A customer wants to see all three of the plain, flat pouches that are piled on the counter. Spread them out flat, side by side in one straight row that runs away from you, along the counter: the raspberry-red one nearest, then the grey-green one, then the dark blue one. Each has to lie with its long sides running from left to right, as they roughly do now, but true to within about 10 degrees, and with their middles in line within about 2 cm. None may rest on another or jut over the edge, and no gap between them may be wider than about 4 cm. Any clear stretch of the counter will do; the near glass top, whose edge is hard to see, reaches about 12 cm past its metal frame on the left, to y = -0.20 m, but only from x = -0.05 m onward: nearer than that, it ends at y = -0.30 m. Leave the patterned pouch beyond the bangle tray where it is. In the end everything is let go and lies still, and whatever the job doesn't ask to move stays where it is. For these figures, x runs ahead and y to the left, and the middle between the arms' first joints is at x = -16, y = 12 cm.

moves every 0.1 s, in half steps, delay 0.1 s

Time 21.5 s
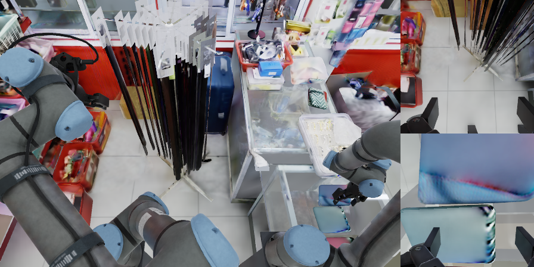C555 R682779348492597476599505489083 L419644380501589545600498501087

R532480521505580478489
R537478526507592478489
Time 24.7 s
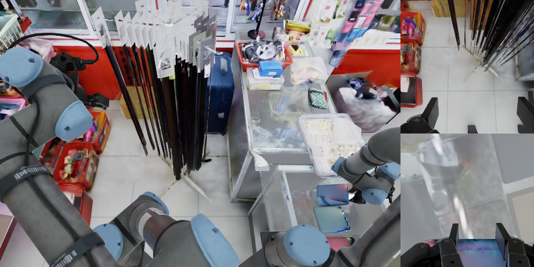C555 R701794364500600500474500404044 L419644380501589545600498501087

R440498516500502500500
R450498508
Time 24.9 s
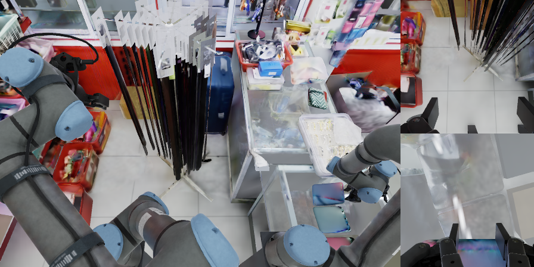C555 R696794365500600499474499403044 L419644380501589545600498501087

R463500507500506500500
R482500502
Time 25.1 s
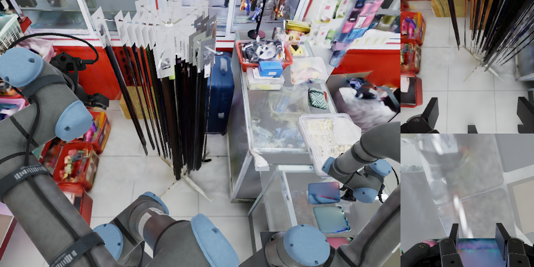C555 R693794366500600500472500404044 L419644380501589545600498501087

R490500502
hold
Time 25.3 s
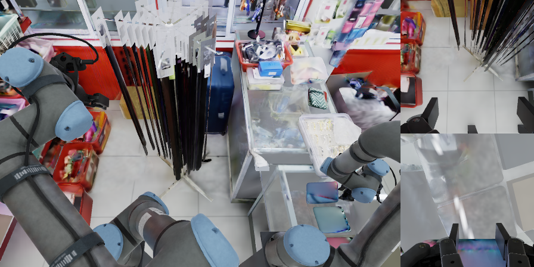C555 R692794366500600500472500404044 L419644380501589545600498501087

hold
R502492500
R506482499
R505454497
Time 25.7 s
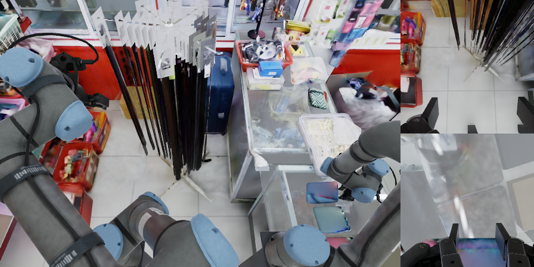C555 R692792366500600500472500404044 L419644380501589545600498501087

R503434497
R497402495
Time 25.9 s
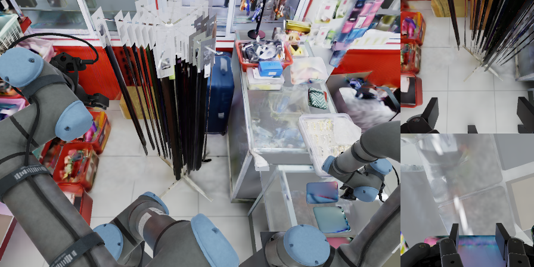C555 R692787366500600500472500404044 L419644380501589545600498501087

R492386492
R475374473500496500508
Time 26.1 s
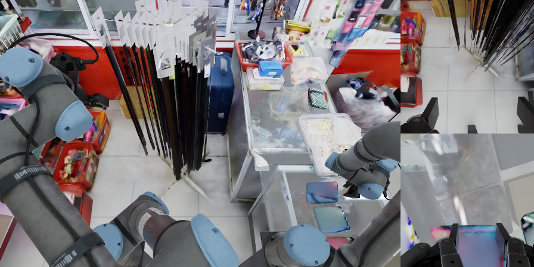C555 R692777365500600500472499404044 L419644380501589545600498501087

R462376460500492500508
R445382443500486500518
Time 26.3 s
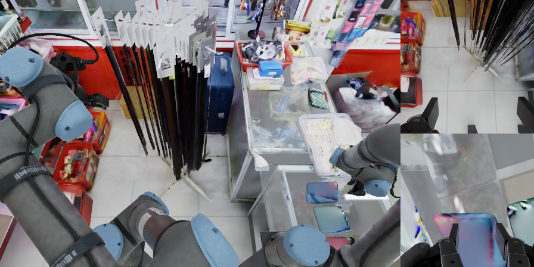C555 R689766362500600500474500404051 L419644380501589545600498501087

R440388436500486500511
R434392429500484500520
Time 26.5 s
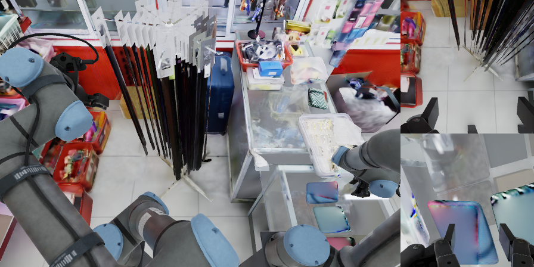C555 R683755356500600500478500402060 L419644380501589545600498501087

R434392429500484500511
R435394433500484500518
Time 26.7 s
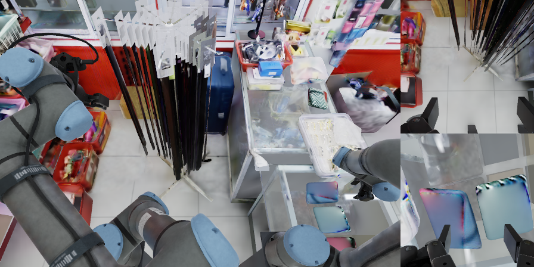C555 R677745350500600500483500401071 L419644380501589545600498501087

R437400435500486500509
R448416446500488500514
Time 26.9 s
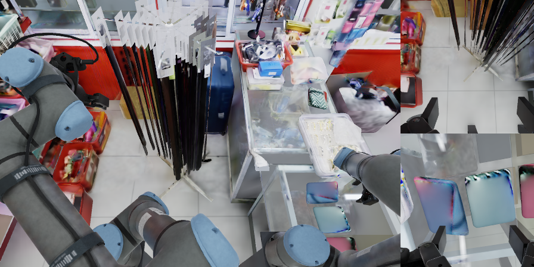C555 R672736344500600500487500401079 L419644380501589545600498501087

R456430455500490500507
R473456471500494500507
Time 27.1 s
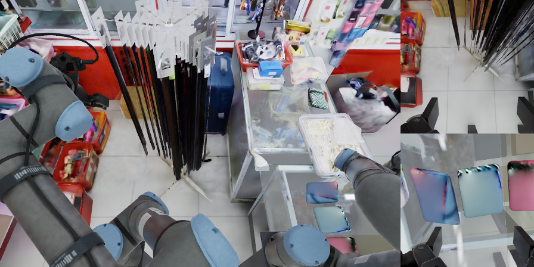C555 R668729340500600500491500400085 L419644380501589545600498501087

R480470478
R491490490
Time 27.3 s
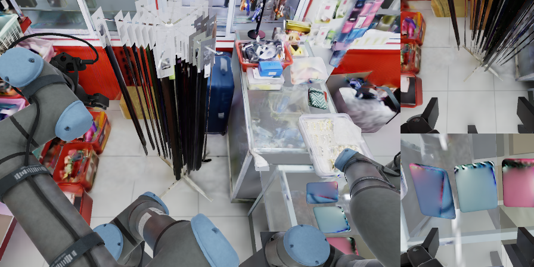C555 R666726338500600500492500400086 L419644380501589545600498501087

R495496495
hold
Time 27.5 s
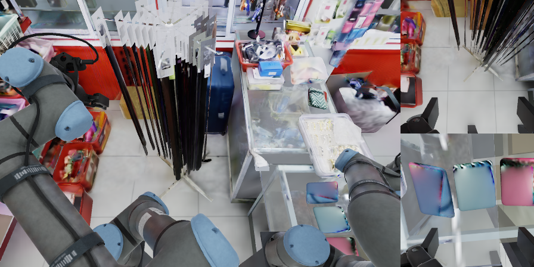C555 R665725337500600500492500400087 L419644380501589545600498501087

hold
hold
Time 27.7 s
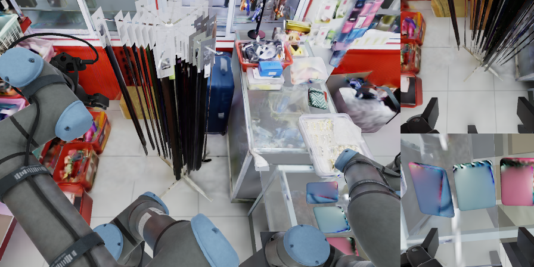C555 R665725337500600500492500400087 L419644380501589545600498501087

hold
hold
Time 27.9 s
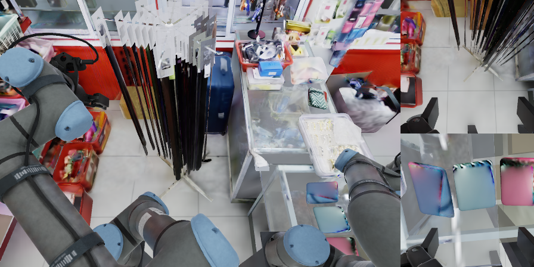C555 R665725337500600500492500400087 L419644380501589545600498501087

hold
hold
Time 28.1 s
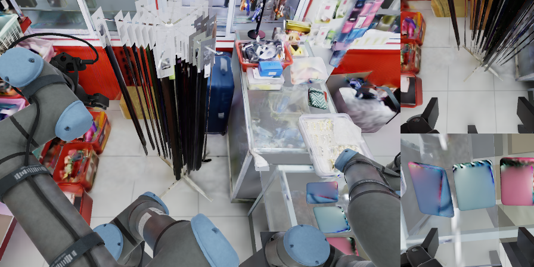C555 R665725337500600500492500400087 L419644380501589545600498501087

hold
hold
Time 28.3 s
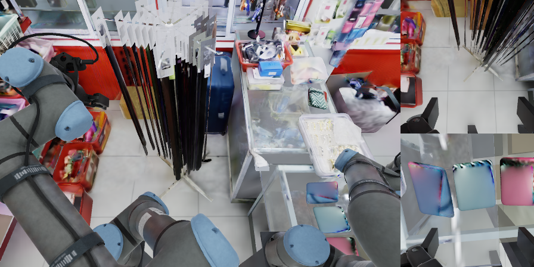C555 R665725337500600500492500400087 L419644380501589545600498501087

hold
hold
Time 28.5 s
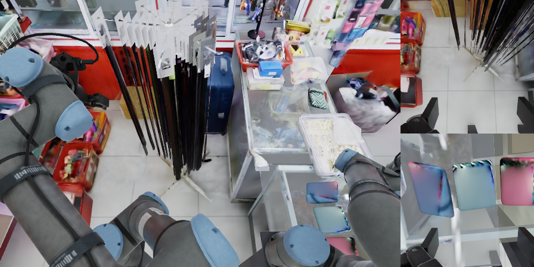C555 R665725337500600500492500400087 L419644380501589545600498501087

hold
hold
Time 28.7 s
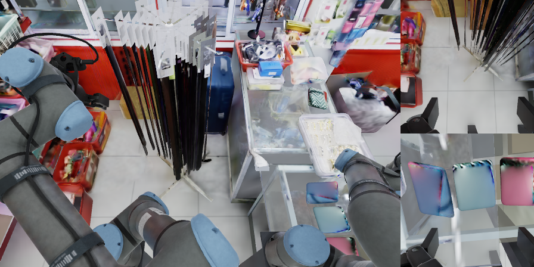C555 R665725337500600500492500400087 L419644380501589545600498501087

done
